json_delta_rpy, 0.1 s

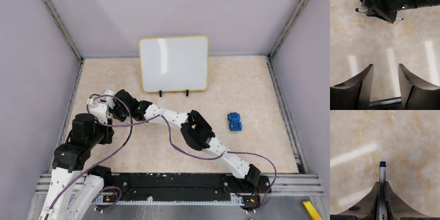R 320 299 55, 27 79 -54, 93 -36 -6, 9. L 175 276 190, 75 -13 -65, -17 -99 0, 36. Camera -168 8 960, 49 4 -87, 1 -100 -4

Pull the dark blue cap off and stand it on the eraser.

{"right": {"position": {"x": -1.5, "y": 4.0, "z": -5.8}, "rotation": {"roll": -0.2, "pitch": -0.2, "yaw": 0.3}, "grip": 0.00}, "left": {"rotation": {"roll": 0.1, "pitch": 0.1, "yaw": 0.0}}}
